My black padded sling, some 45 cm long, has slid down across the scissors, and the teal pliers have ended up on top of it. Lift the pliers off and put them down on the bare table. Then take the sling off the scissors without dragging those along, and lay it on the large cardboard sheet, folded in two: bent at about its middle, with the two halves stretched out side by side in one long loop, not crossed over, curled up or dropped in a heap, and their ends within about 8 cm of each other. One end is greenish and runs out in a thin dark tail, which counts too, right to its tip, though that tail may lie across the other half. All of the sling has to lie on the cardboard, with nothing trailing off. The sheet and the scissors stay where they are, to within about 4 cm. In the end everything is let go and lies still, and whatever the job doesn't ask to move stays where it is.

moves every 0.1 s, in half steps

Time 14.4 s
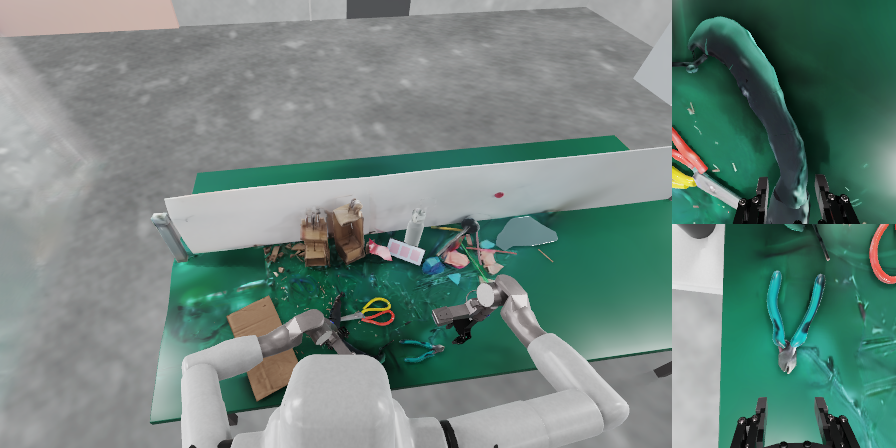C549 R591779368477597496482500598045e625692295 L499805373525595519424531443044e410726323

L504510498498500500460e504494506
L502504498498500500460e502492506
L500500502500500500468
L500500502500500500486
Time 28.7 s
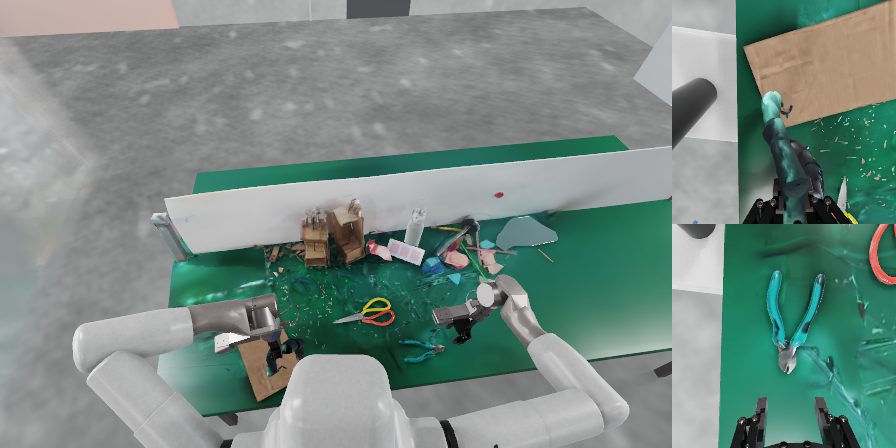C549 R591779368477597496482500598045e625692295 L452756346503600503477497597016e389657311

L498470508502516500490
L500484506502508500490
L500492506
L500496504
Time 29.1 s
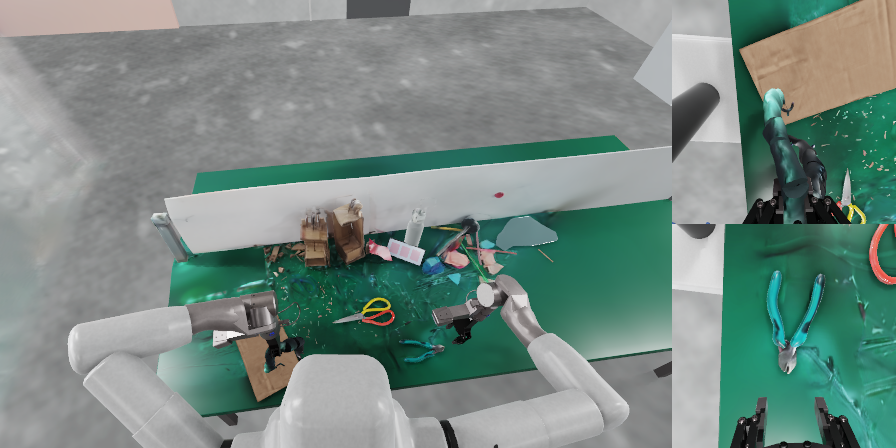C549 R591779368477597496482500598045e625692295 L452753347503600503482497598016e390653309

L500496504e504490496
L500496504
L500496504
hold
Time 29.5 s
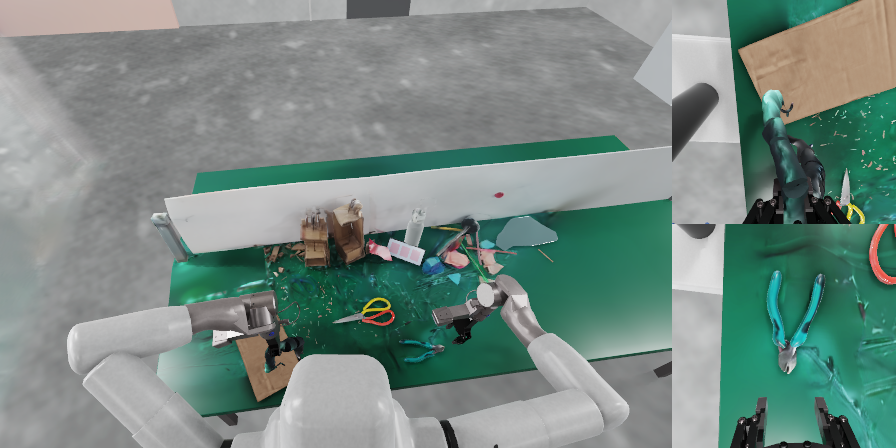C549 R591779368477597496482500598045e625692295 L452753347503600504482497598016e390652309

hold
hold
L484524499492494498490
L468550496484490497490
L464554494484490499490
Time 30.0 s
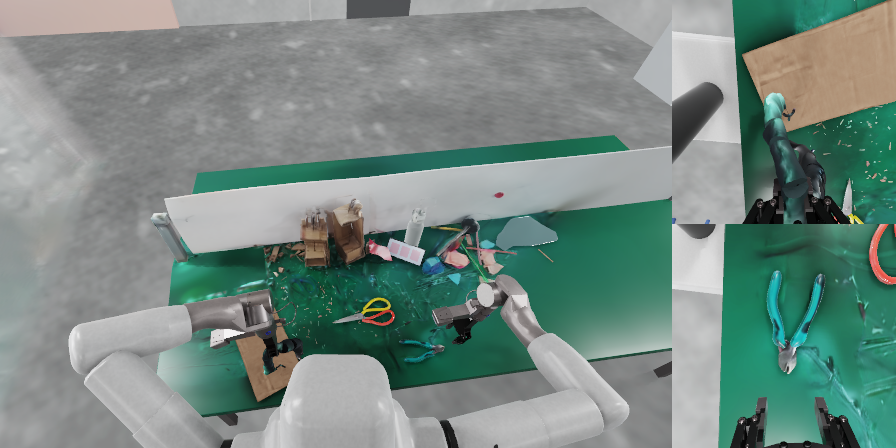C549 R591779368477597496482500598045e625692295 L449758347504600498479502598016e390655310

L464552502484490499490
L459556512482490497490
L463550514486490497490e487546515
L463546522486490497490e487552517
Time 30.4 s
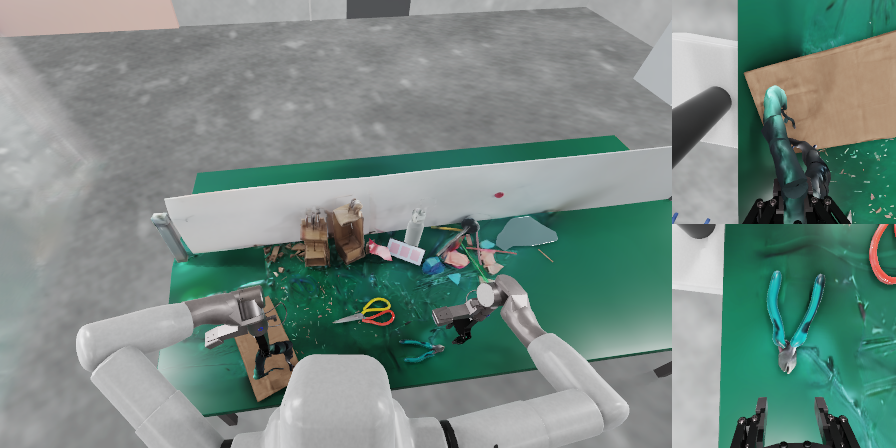C549 R591779368477597496482500598045e625692295 L441768350506599489474512596016e389661313

L466546530484490495490
L468540530488492497490
L466540534488494499490e505544524
L464540542486494497490e507554528
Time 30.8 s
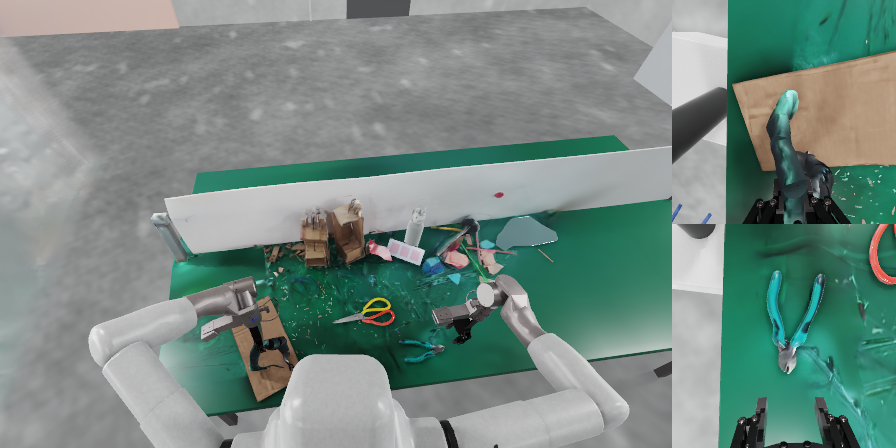C549 R591779368477597496482500598045e625692295 L435775356508598480470521593016e390668318

L474536541490492495490
L474534543492492498490
L471536549490494497490
L470534543492494500490
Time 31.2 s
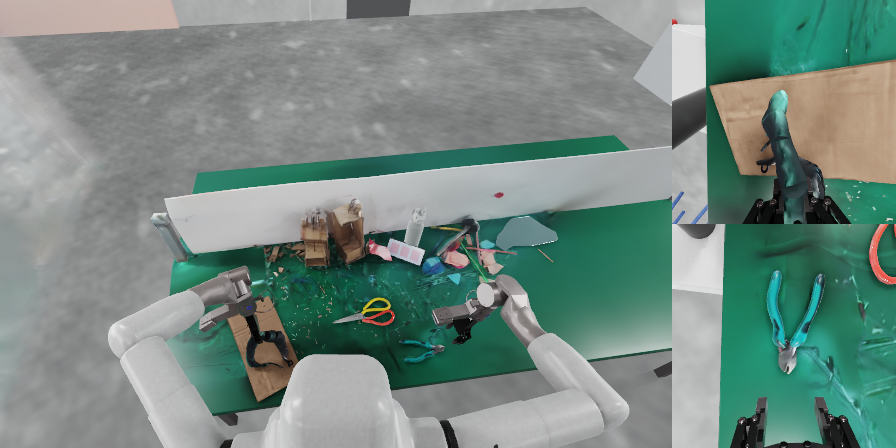C549 R591779368477597496482500598045e625692295 L430781366512596475467528590016e394675324

L468536542494494502490
L467536548492494500490
L472534545494494500490e533550530
L472538545498494502490
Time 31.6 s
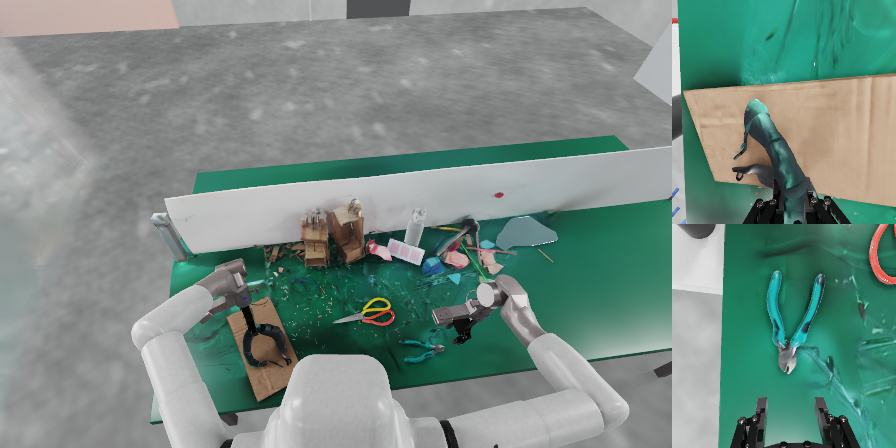C549 R591779368477597496482500598045e625692295 L424787375513595471464532588016e401683330

L473540551500494500490
L476534543502494502490
L474536543504492504490
L476536543504494504490
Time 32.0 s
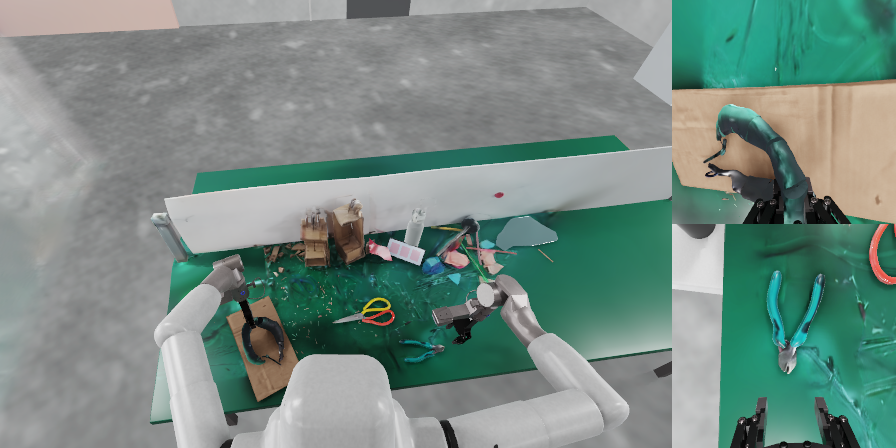C549 R591779368477597496482500598045e625692295 L419794384513596474460529587016e408693334

L478536541504494504490
L487524523
L491524516504496502490
L491524516506496502490
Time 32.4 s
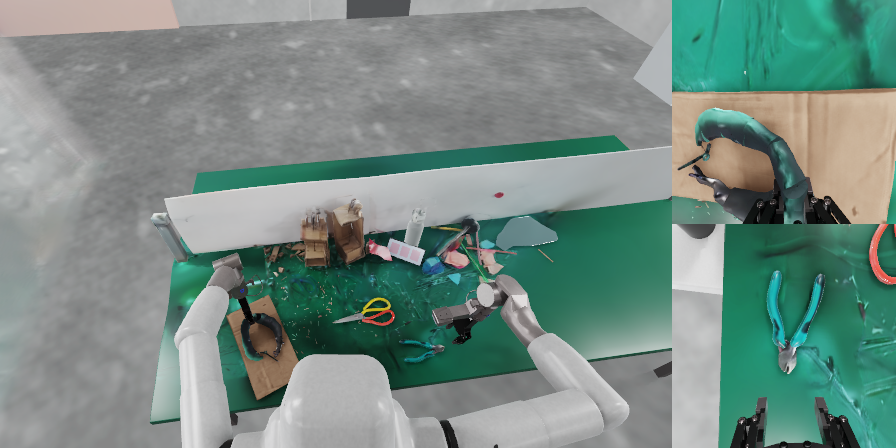C549 R591779368477597496482500598045e625692295 L416798390512597477457526586016e414701336

L491524514506496502490
L493520510
L496516508502498502490
L498516508504498502490
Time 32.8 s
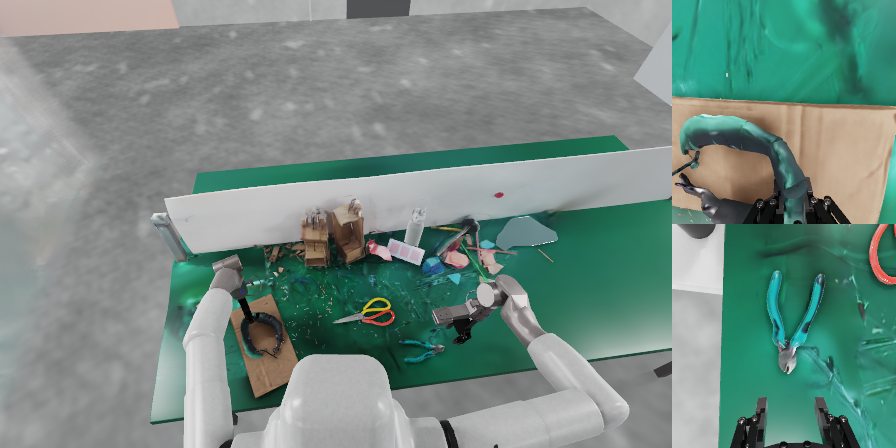C549 R591779368477597496482500598045e625692295 L415802392510597480455523586016e418705336

L498516508
L498514506502498500490
L496516506
L498510502
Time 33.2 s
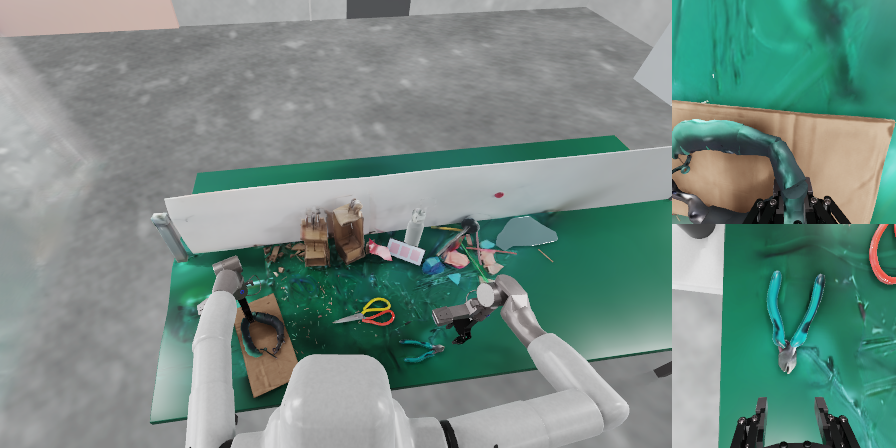C549 R591779368477597496482500598045e625692295 L414804394510598482454521586016e421709336

L500508500e502504498
Le492494500
Le492494500
Le490492499
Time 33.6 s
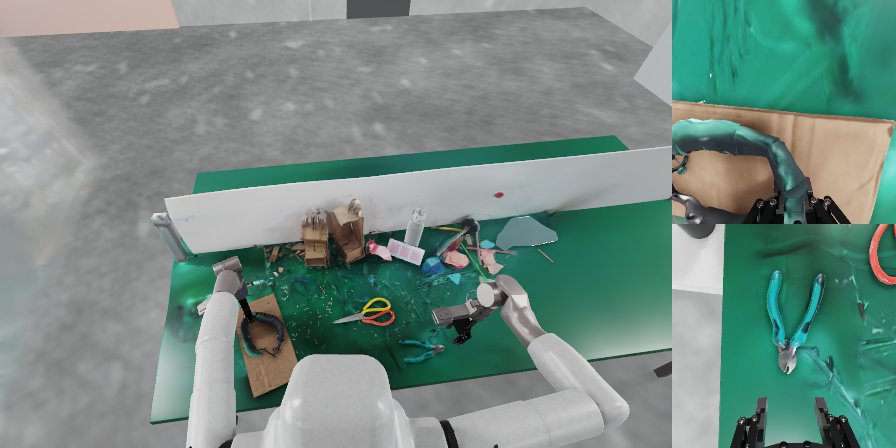C549 R591779368477597496482500598045e625692295 L414804394510598482454521586016e422711336

Le490492499
Le490492499
Le490492499
Le490490499
Le490490499
R464502502500510504500
R428504504502520508500
R388506504501526512500
R368506503501532514500 Le492492502
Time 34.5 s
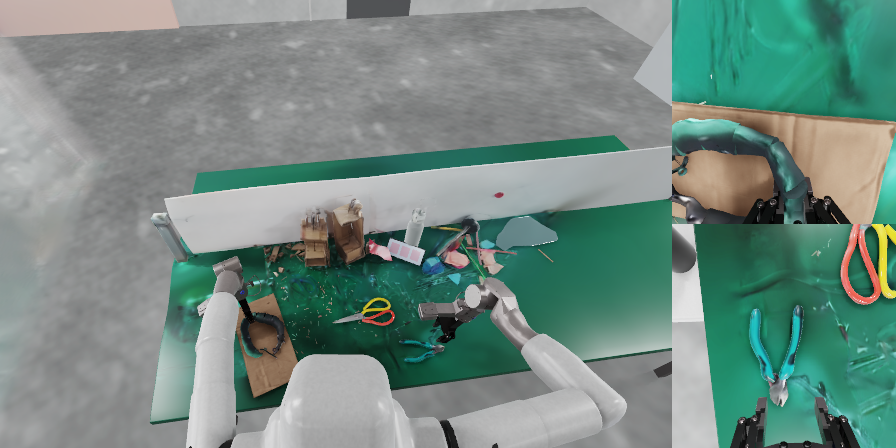C549 R576780370470595502501498600045e624693297 L414805394510598482454521586016e422711336

R358508503501532516500 Le492492502
R358508501501532516500 Le492492502
R358508501501532514500 Le492492502
R356506499501532514500 Le492492502
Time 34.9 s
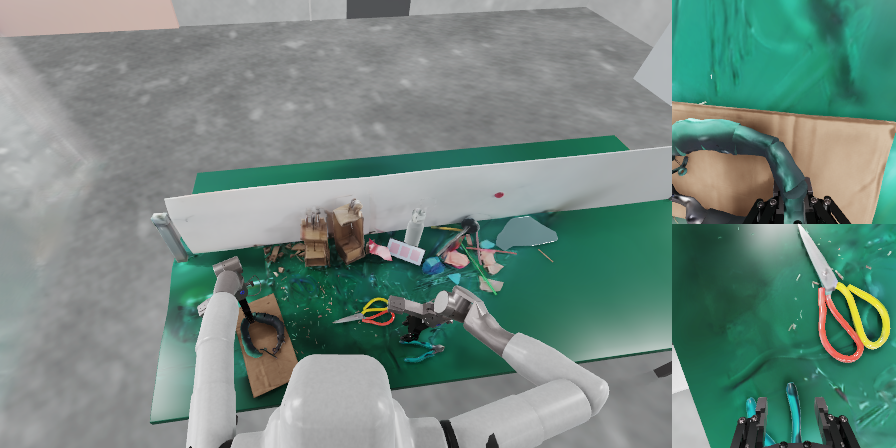C549 R549781372463592513528497596045e621697303 L414805394510598482454521586016e422711336

R354506499501532516500 Le492492502
R356508499501530516500e461570548 Le492492502
R356510497501530516500e450588547 Le492492502
R352510494499532518500 Le492492502
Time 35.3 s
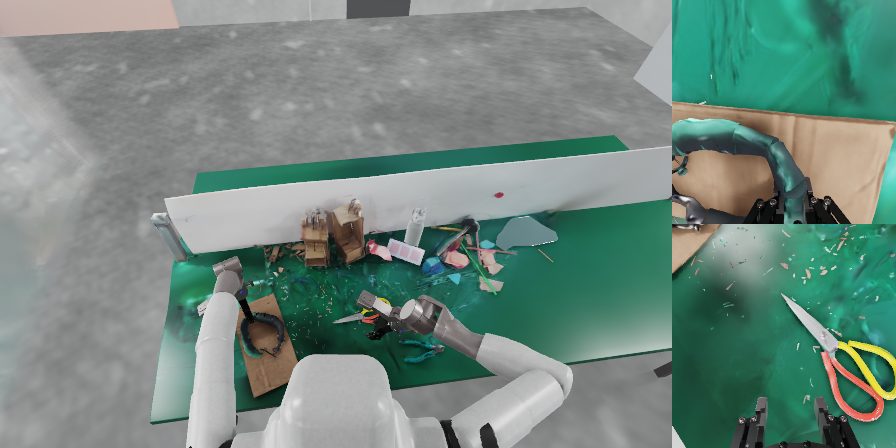C549 R522782375458587526552499586045e613710312 L414805394510598482454521586016e422711336

R352510492499532516500 Le492492502
R350508494499534516500 Le492492502
R348508492499534518500 Le492492502
R350510494499534518500 Le492492502
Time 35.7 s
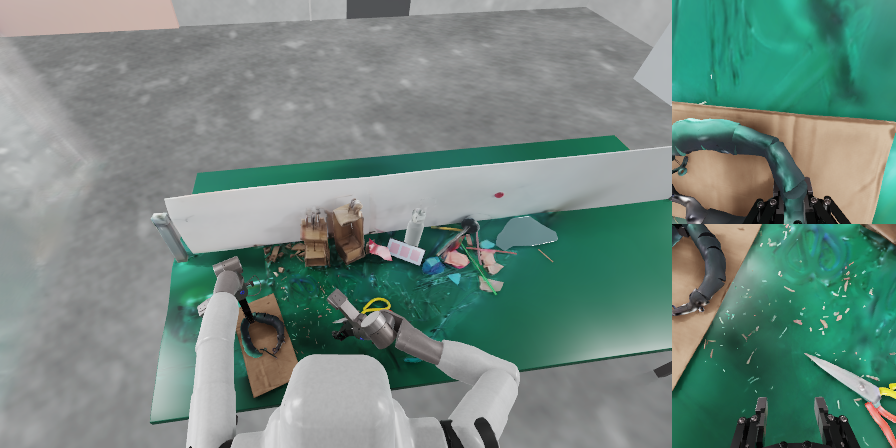C549 R494783376459582539572503569045e594731319 L414805394510598482454521586016e422711336

R350512496499534518500 Le492492502
R352514498499534518500 Le492492502
R354522499501530514500 Le492492502
R358528501506526508500 Le492492502
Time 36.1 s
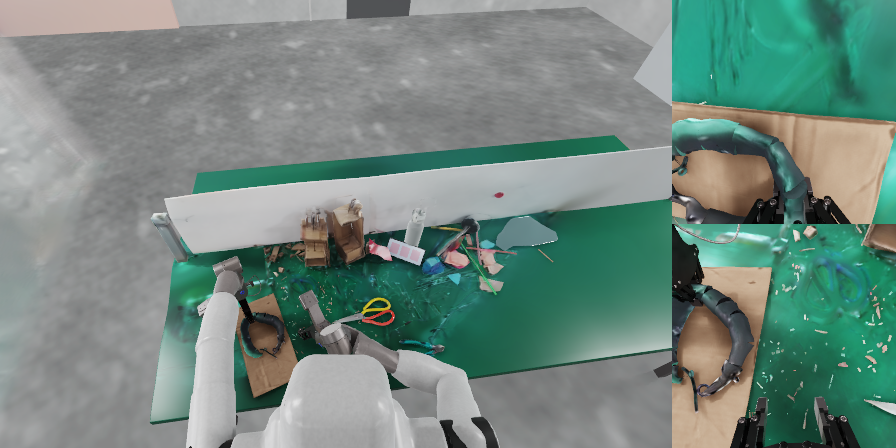C549 R466786379462577552586510550045e567744319 L414805394510598482454521586016e422711336

R374530500506522504500 Le492492502
R388528498504520504500e375514482 Le492492502
R420522500502514502505e407506483 Le492492502
R440518495500510502505 Le492492502
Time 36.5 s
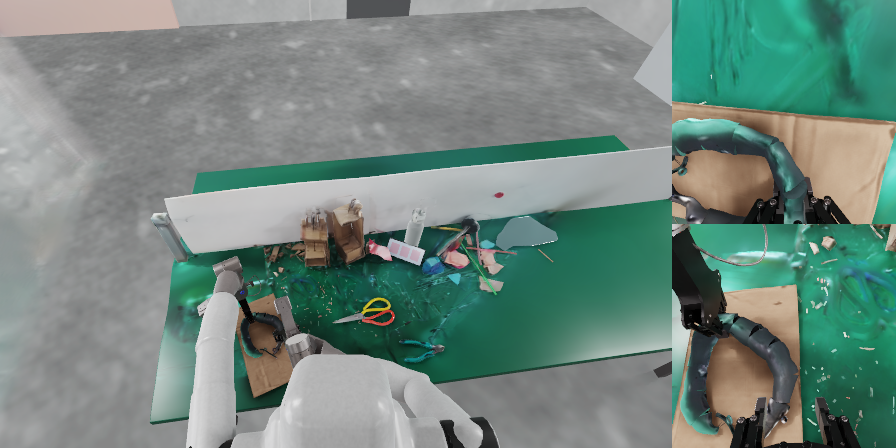C549 R447791380467574559592510539048e546747317 L414805394510598482454521586016e422711336

R472510499 Le492492502
R486504495 Le492492502
Le492492502
Le492492502
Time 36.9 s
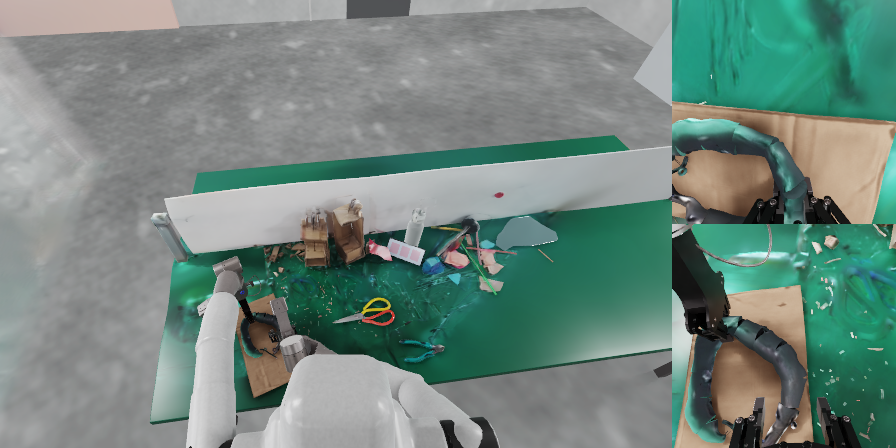C549 R445792379468574559592511537050e542747317 L414805394510598482454521586016e422711336

Le492492502
Le492492502
Le492492502
Le492492502
Le492492502
R498522508502500496494
R493540516506500492494
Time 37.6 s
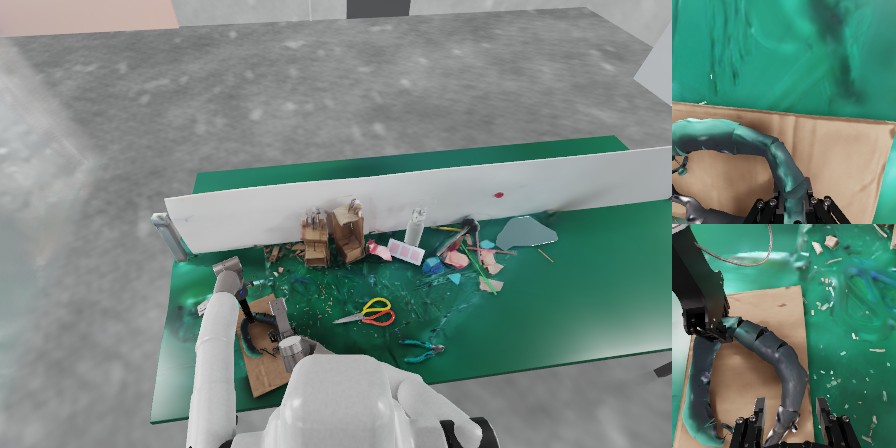C549 R444794380469574560593509537047e541747317 L414805394510598482454521586016e422711336

R493544516506500492500
R496524508 Le492492502
R498518508 Le492492502
R495518510 Le492492502
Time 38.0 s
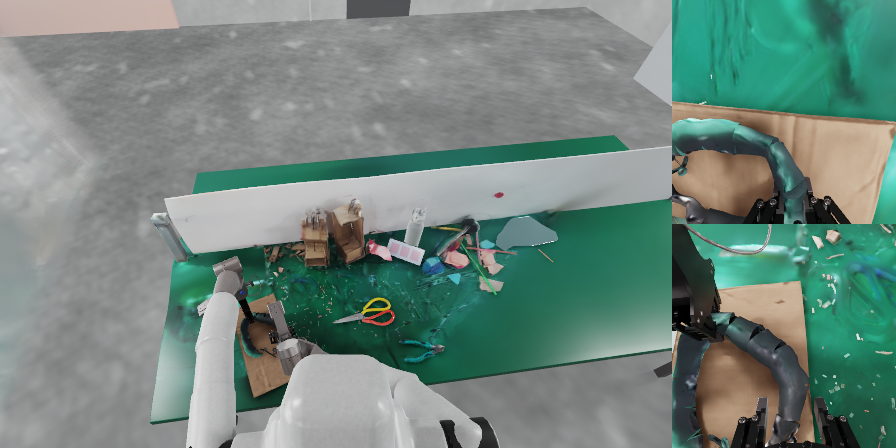C549 R444800382471573562593506537044e539746317 L414805394510598482454521586016e422711336

R495520510e495488514 Le492492502
R496516508e495488516 Le492492502
R497512510 Le492492502
R498512508 Le492492502
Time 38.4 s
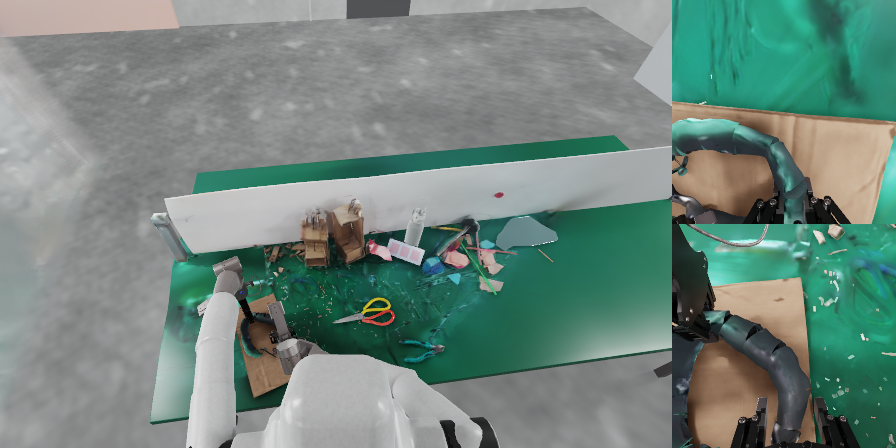C549 R443803384471573562593506537044e538744319 L414805394510598482454521586016e422711336

R498512508 Le492492502
R496512508 Le492492502
R498508506 Le492492502
R498502502500500500460 Le492492502
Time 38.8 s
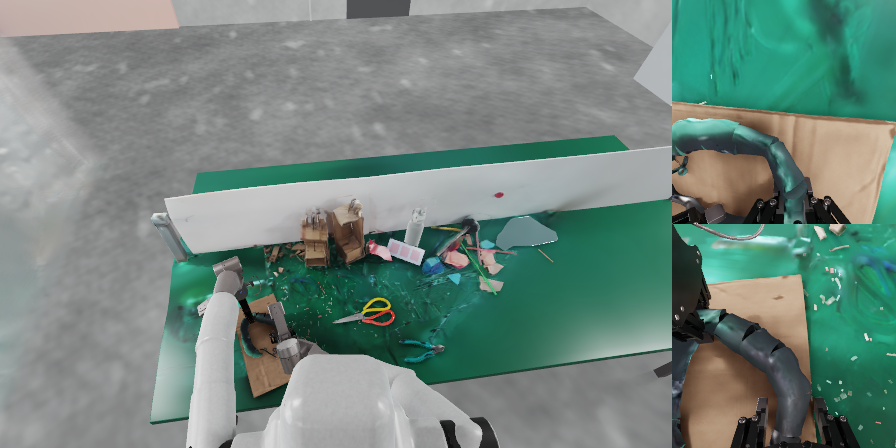C549 R443806385471573562593506537038e536744319 L414805394510598482454521586016e422711336

R498498502500500500460e501494510 Le492492502
R498498500500500500468e501494510 Le492492502
R500498502502498500481 Le492492502
R502498502500500500481 Le492492502
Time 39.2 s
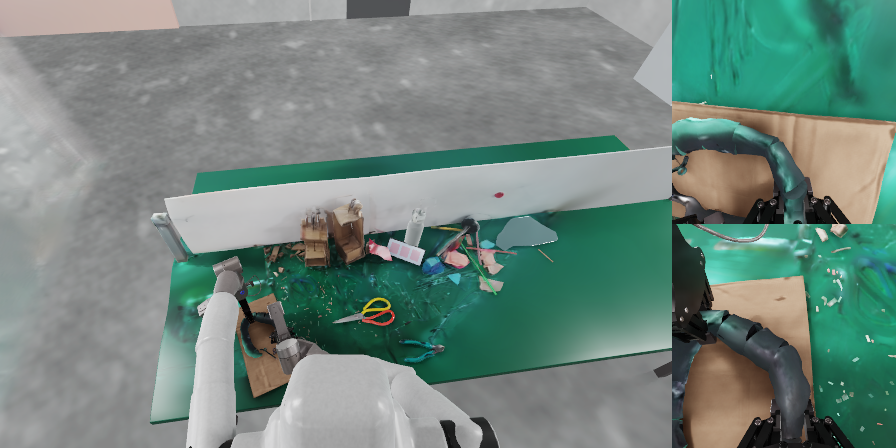C549 R442805385471573562593505537019e536743320 L414805394510598482454521586016e422711336

R502500500500500500481 Le492492502
Le492492502
Le492492502
Le492492502
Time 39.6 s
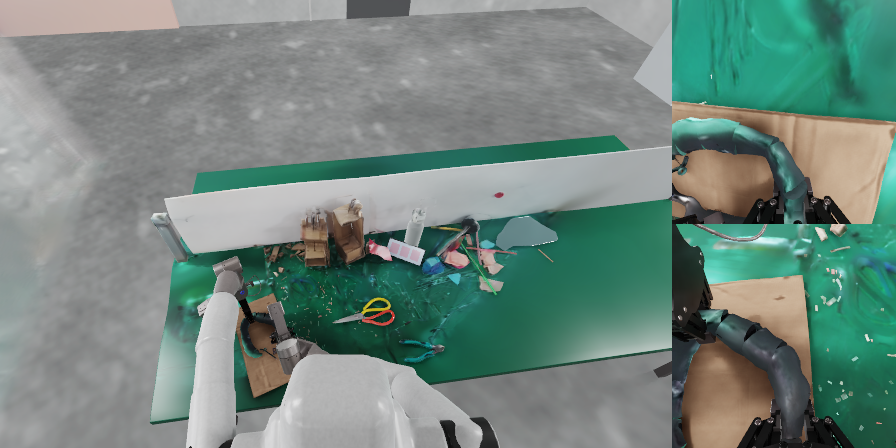C549 R442805385471573562593505537019e537743320 L414805394510598482454521586016e422710336

Le492492502
R495494490500486498490 L502500500502504502490
R487488477500472496490 L504500502504508502490
R485488473500466494490 L504496502504510502490
